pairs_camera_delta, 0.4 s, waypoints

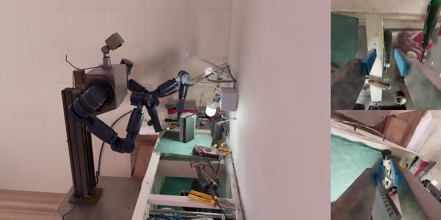R -42 117 1879, 16 56 81, -24 -77 59, 15. L 91 68 2105, -15 94 31, 8 -30 95, 35. Camera 845, 0 -94 -34

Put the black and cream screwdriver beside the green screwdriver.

R: grip=-15 | L: position x=-34 y=+16 z=-124 rotation rx=-11.2 ry=-13.6 rz=-19.3 grip=-1
